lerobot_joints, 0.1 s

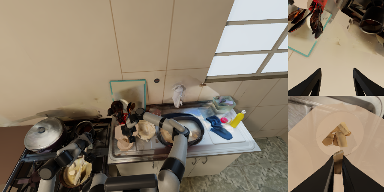R joints -72 24 -67 -88 -24 -50 -68, 401 52 283, -4 17 -98, -23 96 18, 11. L joints 40 66 120 -142 27 -41 -89, 284 262 508, 78 -2 -63, -31 86 -41, 47. Camera -129 -46 1221, 70 -4 -71, -8 -100 -2
{"right_j1.pos": -71.6, "right_j2.pos": 23.7, "right_j3.pos": -66.5, "right_j4.pos": -87.8, "right_j5.pos": -24.0, "right_j6.pos": -49.7, "right_j7.pos": -68.5, "right_grip.pos": 12, "left_j1.pos": 40.3, "left_j2.pos": 66.3, "left_j3.pos": 119.8, "left_j4.pos": -142.2, "left_j5.pos": 26.6, "left_j6.pos": -41.3, "left_j7.pos": -88.7, "left_grip.pos": 52}

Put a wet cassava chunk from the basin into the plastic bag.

{"right_j1.pos": -68.1, "right_j2.pos": 21.4, "right_j3.pos": -67.0, "right_j4.pos": -86.6, "right_j5.pos": -28.3, "right_j6.pos": -48.5, "right_j7.pos": -66.7, "right_grip.pos": 0, "left_j1.pos": 40.3, "left_j2.pos": 66.3, "left_j3.pos": 119.8, "left_j4.pos": -142.2, "left_j5.pos": 26.6, "left_j6.pos": -41.3, "left_j7.pos": -88.7, "left_grip.pos": 54}
